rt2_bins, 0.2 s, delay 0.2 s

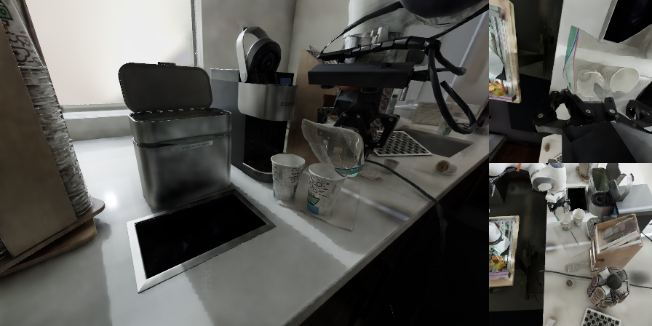R 466 82 167, -4 -5 -100, 98 20 -4, 60. Camera 277 484 320, 73 -54 -42, -57 -82 5

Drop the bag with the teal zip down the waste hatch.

0 150 169 122 128 126 120 198
